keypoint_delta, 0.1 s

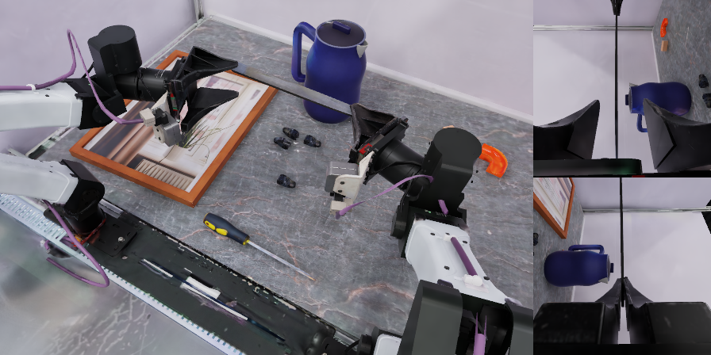R 142 453 491, -68 -2 73, 1 -100 -1, 4. L -63 457 576, 99 2 -16, -2 100 -3, 57. Camera 716, 0 78 62, 100 0 0

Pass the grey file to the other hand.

R500501500500498500500507501 L500499500500502500498493498
